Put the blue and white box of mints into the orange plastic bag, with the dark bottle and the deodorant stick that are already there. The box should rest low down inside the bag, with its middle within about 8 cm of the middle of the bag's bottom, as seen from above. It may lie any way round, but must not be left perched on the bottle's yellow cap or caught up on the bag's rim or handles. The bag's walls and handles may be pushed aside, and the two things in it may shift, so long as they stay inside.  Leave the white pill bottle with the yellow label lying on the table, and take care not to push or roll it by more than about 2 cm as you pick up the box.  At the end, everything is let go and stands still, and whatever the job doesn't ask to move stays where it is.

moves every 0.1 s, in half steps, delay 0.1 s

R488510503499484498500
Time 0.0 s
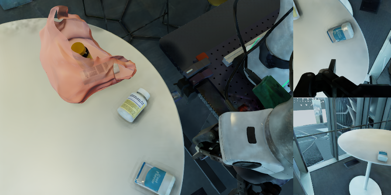C568 R530638268470595490566513426088e615533363

R475520507497468497500
R465530510495454495500
R461538511494448493500
R463542510494444493500
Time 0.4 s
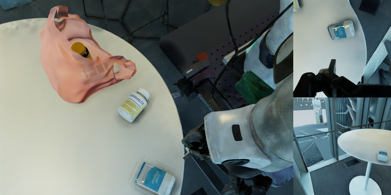C568 R526640269472595485576512436088e612532363

R466540505494444493500
R468538503494444493500
R468538503494444493500
R465536501492442494500
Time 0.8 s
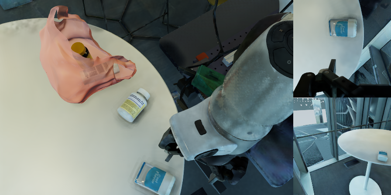C568 R520645272481596477591508458088e603530363

R463536500493442496500
R460534499493442496500
R455532496493444496500
R455532494493444496500
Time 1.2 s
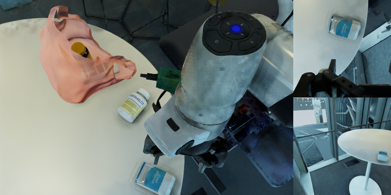C568 R515651274492595471599504485088e594530362

R453534496495444495500
R456534498495442495500
R456534498496442495500
R455536496495442495500
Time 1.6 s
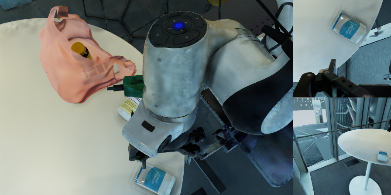C568 R510656275503594467599502513088e586530356

R455536496495442495500
R457540495495442495500
R455540496495442495500
R457544495495444495500
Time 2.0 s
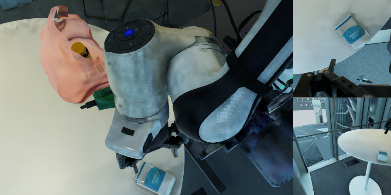C568 R505662277514593467591500540088e578531347

R456544498495444495500
R456548500494444493500
R459548501494444493500
R466534497495460495500
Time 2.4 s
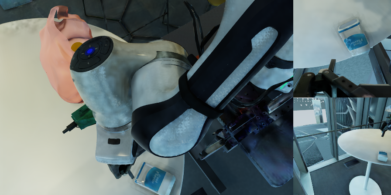C568 R501668278525592472576499564088e570535338

R473532493495464495500
R481528491495464495500
R485526490495466495500
R487518491495474495500
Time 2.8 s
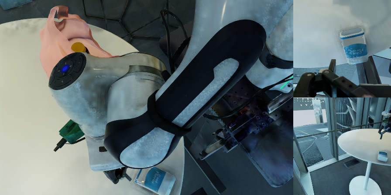C568 R498675278533592477561498579088e564540330

R490516493495478495500
R492514494495478497500
R495514495495478497500
R495514495495478497500
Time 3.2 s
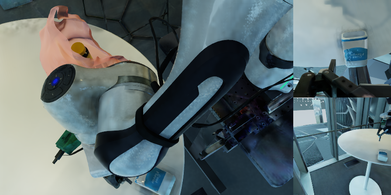C568 R497677278535591479554498584088e561542327

R495516497496478495500
R495512497497480497500
R494508500497486497500
R494502500499490498500
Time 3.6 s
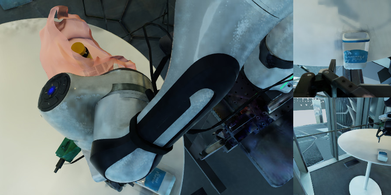C568 R498680277538590481546499589088e559544325

R494496502499494498500
R494494502
R496492501
R496494501
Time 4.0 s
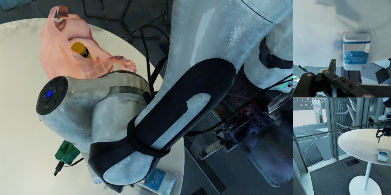C568 R497680277539590482545499590088e558545325

R499498502
R501500502
R500502500
hold
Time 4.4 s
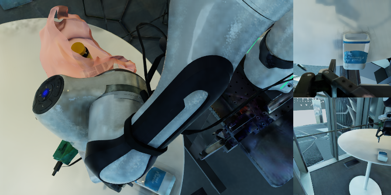C568 R497680277540590482543499590088e557545325

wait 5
R501526498500498500500
R503550497500496500500
R503562495500494500500
R500566494
R499560490
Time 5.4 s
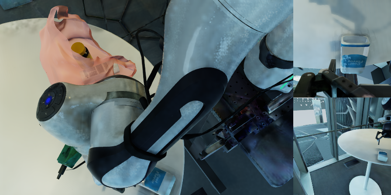C568 R498685278541590484540497591088e555547323

R496550487
R496540485495502504500
R494530485495502504500e480512503
R494520487495504504500e484506509
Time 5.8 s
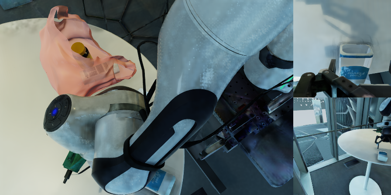C568 R499692277542590486539496592088e552550320

R493516491495504504500
R495516495497504505500
R496520495
R500522494
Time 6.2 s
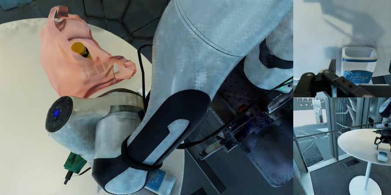C568 R499695276542589484540498592088e550552321

R500520494
R499514496e491502507
R497510497e492500508
R496506499
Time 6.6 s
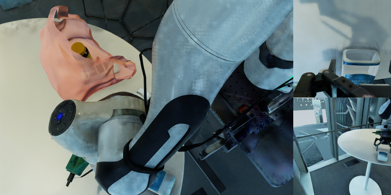C568 R500697275542589484539498592088e549552320

R495504504
R497504503
hold
R502502501
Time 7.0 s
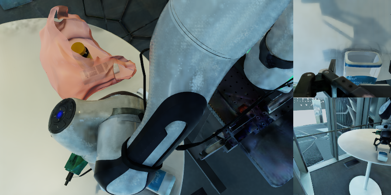C568 R499697275541590483540499592088e548553321

R505502503
R503500503
R503498503
R501496502
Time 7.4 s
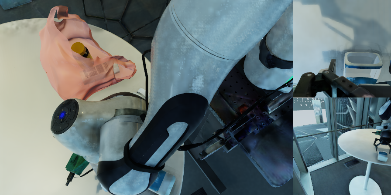C568 R499698275540590483540499592088e549553321

R501496502
R500494500
R500494500
R500494500
R500494500
R502496499
R502496501
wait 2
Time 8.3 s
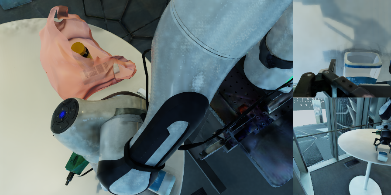C568 R499697275540590483540500591088e549552321

hold
R500500500499500498460
R500500500500500500460
R500500500500500500460
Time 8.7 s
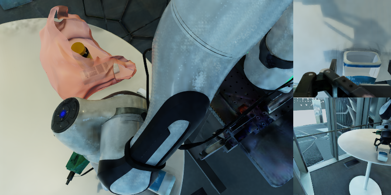C568 R499697276540590483541499591080e549552322

R500500500500500500460
R500500500500500500460
R500500500500500500460
R500500500500500500460
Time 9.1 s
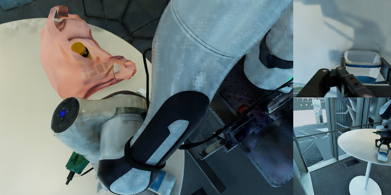C568 R499697276540590483541499591058e549552322

R500500500500500500460
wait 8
R500460515502514499490
R498420530504530501490
R499384550504542501490
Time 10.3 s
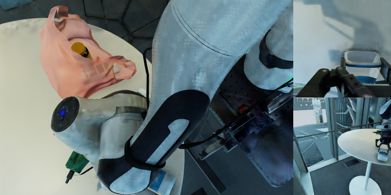C568 R499696276539590482544499590058e550551323

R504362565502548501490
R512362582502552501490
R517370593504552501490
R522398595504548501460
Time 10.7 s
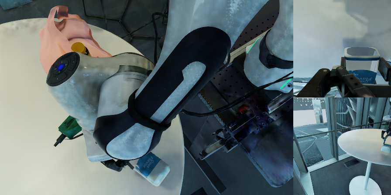C568 R495677288531592475567497574047e561540335

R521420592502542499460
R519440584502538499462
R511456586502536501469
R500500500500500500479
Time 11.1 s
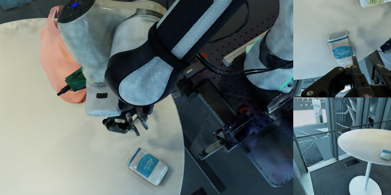C568 R497667300527592471580496560017e570534346

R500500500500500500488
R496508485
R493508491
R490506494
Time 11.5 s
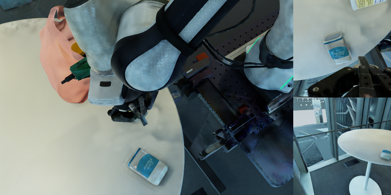C568 R499666302526592470581496559000e573532349

R490506494
R474518472500488500540
R459528449498476499540
R456530446496474499540
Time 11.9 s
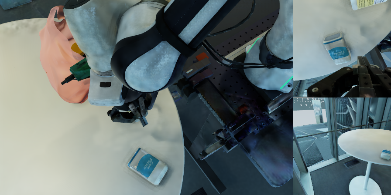C568 R498666302527592471580496560007e572533348

R451544437495470497540
R453552436493468498540
R456552440493468498540
R464542452495476497540
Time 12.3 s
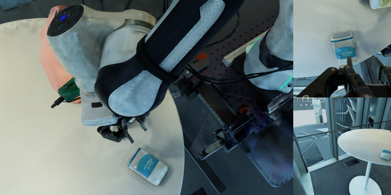C568 R494671295530592474571497570043e565536341

R473540462495480497540
R479536469493482498531
R484532471493484498522
R486530473493484496513
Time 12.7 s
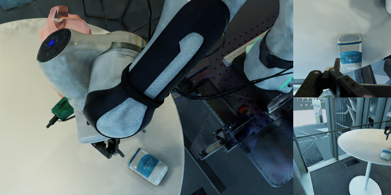C568 R492676291533592477564496577079e559540335

R489526474493486496500
R489524474491488498500
R487524477491488498500
R488524478493490498500
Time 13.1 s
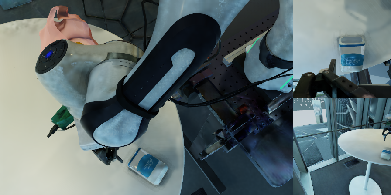C568 R492680290535591478559497581088e557542333

R486522479493492498500
R486516481493494498500
R487512483493496498500
R487508485493496498500
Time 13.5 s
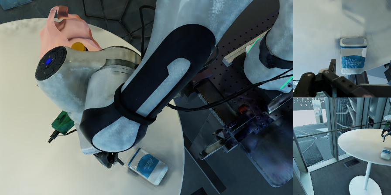C568 R492682289536591479556497583088e555543331

R487506485493496498500
R487504485493498498500
R490504488
R494504493
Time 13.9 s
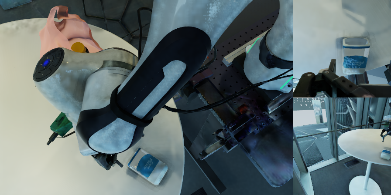C568 R491682288536590478556498583088e554544331

R497504497
hold
hold
hold
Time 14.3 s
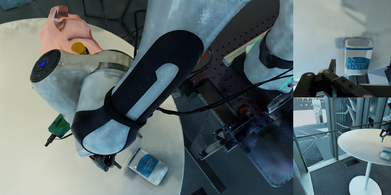C568 R490683287537590477555499583088e553545330

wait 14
R509522495
R514542492500498500500
R516556489
R509564489
R504566491
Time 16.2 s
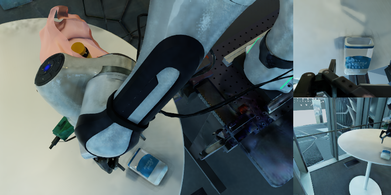C568 R493685286538589476555498583088e552546329

R500562494
R496554495
R495546497
R493536498e481516499
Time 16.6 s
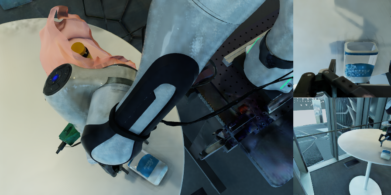C568 R495692285539589477555498583088e550548327

R493532496e480514502
R493532498
R494536502
R495538504
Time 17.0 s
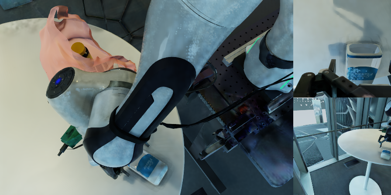C568 R495694284538589476556499583088e549549327

R495534504504496505500
R495528504503496503500
R495524504
R493520504
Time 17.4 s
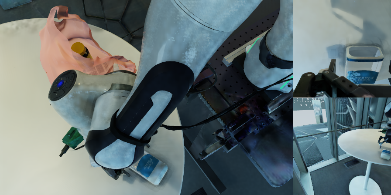C568 R495696284538589476555498583088e548550327

R493520504
R493518504
R494514502
R494508502
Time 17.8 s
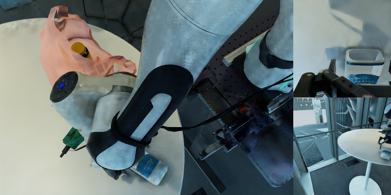C568 R495698284538590477555499584088e547551326

R494502500
R494498500
R496496499
hold
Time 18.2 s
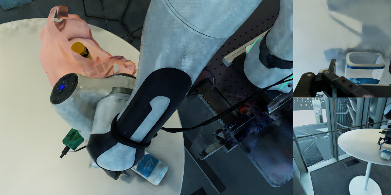C568 R494698284537590477554499584088e547551326

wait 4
R507498502
R512494505
R514494504
R514494504500502500460
R514494504500502500460
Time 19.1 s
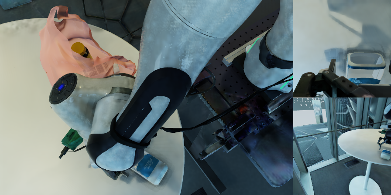C568 R494698284537590478554499584087e547551326

R512494505500502500460
R512494505500502500460
R512494505500502500460
R509492504500502500460
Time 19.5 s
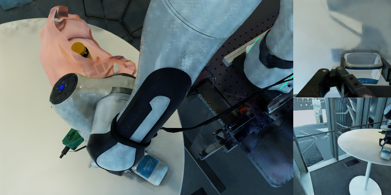C568 R495698284537590478554499584058e547551326

R509492504500502500460
R505494503500502500460
R502494499
R498496499
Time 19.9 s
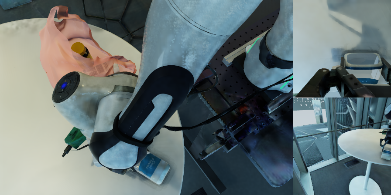C568 R496698285538590478554498584058e547551327

R497498497
R497500497
R498500499
hold
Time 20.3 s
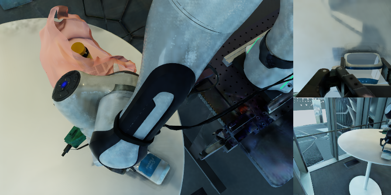C568 R496697285537590477555498584058e548550327

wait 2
R499460513501514502490
R499418527502530501490
R501382548505542503490
R505360563505548503490
R512360582505550503490
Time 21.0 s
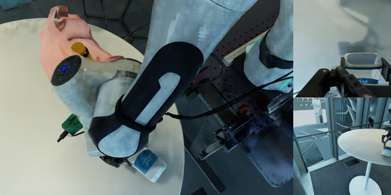C568 R493689288533591474567497575058e553545332

R520368596504548501490
R526396601504544499490
R527420598503538497490
R524438593503534497490
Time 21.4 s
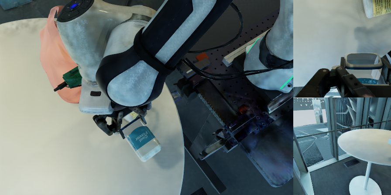C568 R493671302523592469583498555058e567535345

R520456594505532496490
R514464596506532498490
R510470597506532498490
R507476600504534501490
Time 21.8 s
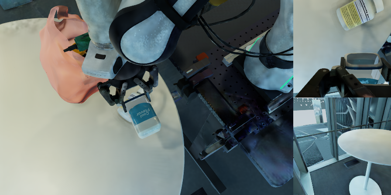C568 R495665315518593467592496539058e576531355

R504480603505534503490
R502482603505534503490
R502484603505534503490
R499484602505534503490
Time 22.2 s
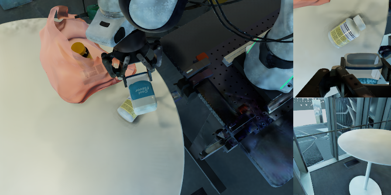C568 R495663330512593466597495522058e583530361

R499484602505532503490
R499484602505532503490
R498484604507534502490
R498484604507534502490
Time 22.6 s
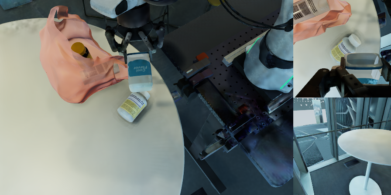C568 R495662344506594466600495505058e589530365

R498484604507534502490
R498484604505534503490
R499486600505532503490
R499488577505524503490
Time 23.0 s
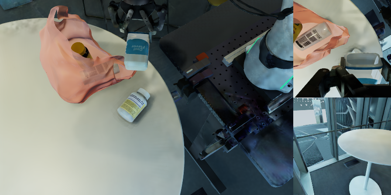C568 R495660359500594467599496487058e593530368

R498490567505520503490
R497492557507516502490
R497492555506514500490
R498492552506514500490
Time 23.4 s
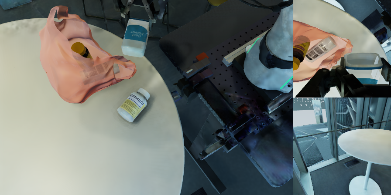C568 R496659367496595468597497476058e596530369

R496492547504512501490
R495492543504510501490
R495492541504508501490
R494492539504508501490
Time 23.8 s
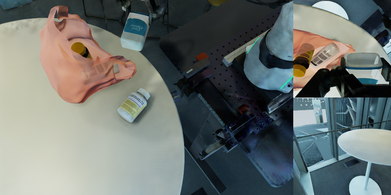C568 R496659372494595469596497471058e597531369

R494492539504508501490
R494492539504506501490
R495492533504504501490
R495492528
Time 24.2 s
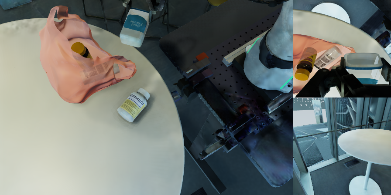C568 R496659375493595470594497467058e597531369

R494492522
R493492521
R493492521
R493492521
R493492519
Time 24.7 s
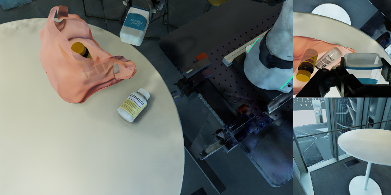C568 R496659376492595470594497467058e598531369

R494494514
R496496507
hold
hold
